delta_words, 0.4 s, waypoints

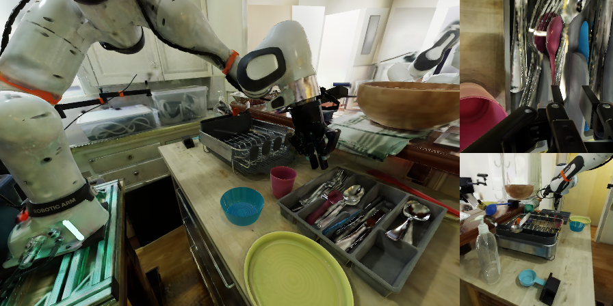R 223 235 391, 27 92 -27, 51 -38 -77, 23. Camera 370, -2 44 90, 100 6 0

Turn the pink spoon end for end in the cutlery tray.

R right 1 up 1 near 1 tipaway 0 open 1
